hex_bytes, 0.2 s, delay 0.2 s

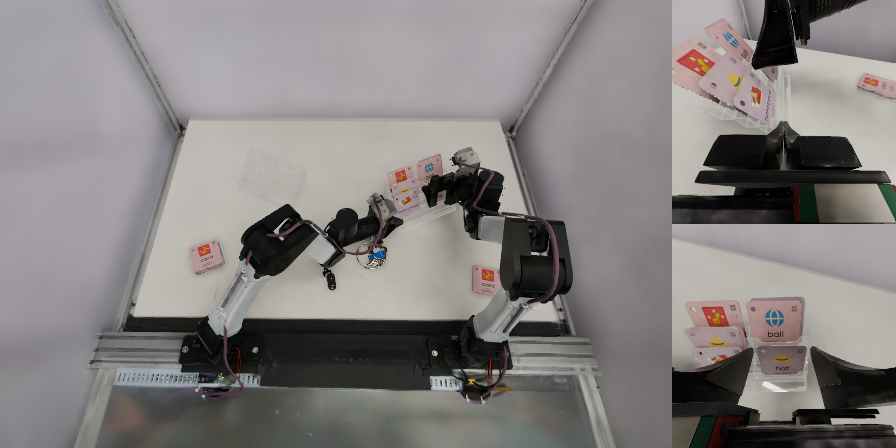R 290 850 629, -38 30 87, 92 1 40, 90. L 174 900 530, 91 7 41, 41 2 -91, 0. Camera 941, -1 87 50, 100 1 0

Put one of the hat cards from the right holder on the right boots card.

8008008008008008003098007FC802800800800FFF
